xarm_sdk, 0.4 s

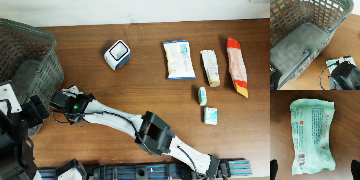R 269 245 74, 33 20 -92, 53 -85 1, 90. L 199 339 375, 73 29 -62, 37 -93 0, 89. Camera 15 30 919, 36 -2 -93, -5 -100 0
right.set_servo_cartesian([269.4, 245.0, 74.1, 179.4, -22.7, 31.9])
right.set_gripper_position(796)
left.set_servo_cartesian([199.2, 339.2, 375.4, -179.7, -51.6, 21.2])
left.set_gripper_position(787)

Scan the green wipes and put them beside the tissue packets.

right.set_servo_cartesian([280.9, 257.0, 39.0, 179.1, -22.9, 32.0])
right.set_gripper_position(798)
left.set_servo_cartesian([199.1, 339.2, 375.2, -179.6, -51.6, 21.1])
left.set_gripper_position(789)
